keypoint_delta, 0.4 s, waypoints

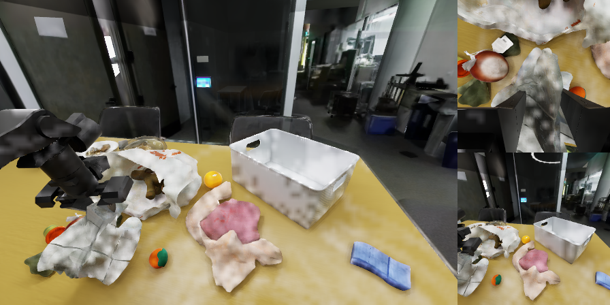R -321 330 347, 4 97 23, 100 -4 2, 36. Camera 480, -1 46 89, 100 3 0

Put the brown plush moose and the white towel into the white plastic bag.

R492503523544495518469492531
